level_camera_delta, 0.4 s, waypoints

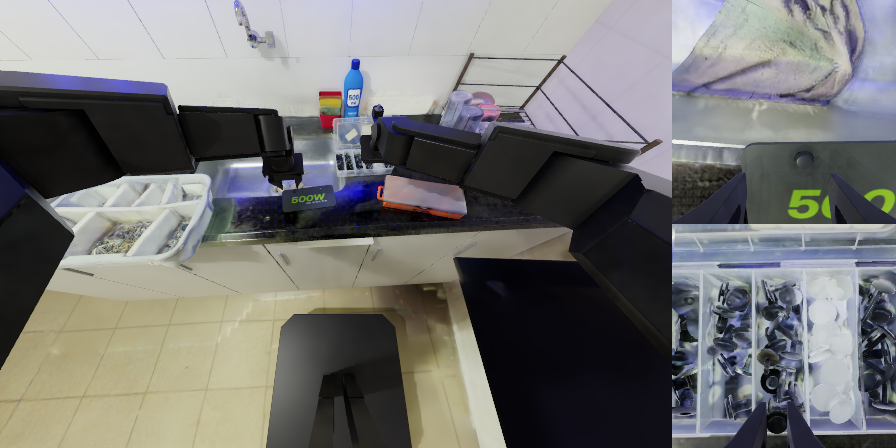R 116 405 469, -5 87 49, 100 1 10, 9. L -135 431 381, -3 100 6, 99 2 13, 41. Base. Camera 468, 1 87 50, 100 -1 0

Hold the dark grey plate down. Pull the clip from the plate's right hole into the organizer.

R500500500500500500493 L503498501500500499501 B500500500
